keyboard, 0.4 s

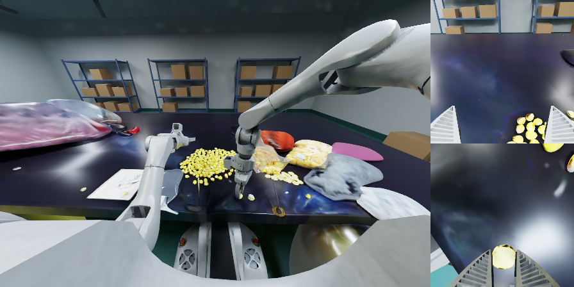R 124 533 427, 0 100 0, 54 0 84, 30. L -212 377 763, 0 40 92, 100 1 -1, 119. Base. Camera 566, 0 48 88, 100 1 0

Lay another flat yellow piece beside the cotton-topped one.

R> d1 f9 w1 x1
